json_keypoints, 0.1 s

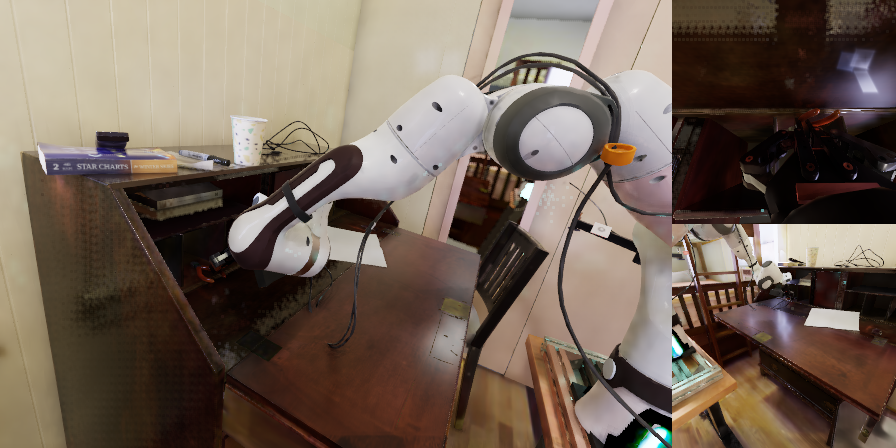R 826 53 30, 69 -4 -72, 6 100 0, 10. Camera 347 590 417, 33 -88 -33, -91 -40 15
{"arm": {"points": [743.7, 57.3, 117.2, 825.4, 37.6, 30.2, 827.2, 67.5, 30.2]}}

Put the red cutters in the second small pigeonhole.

{"arm": {"points": [766.0, 58.8, 109.6, 851.8, 44.5, 26.3, 852.8, 64.5, 26.3]}}
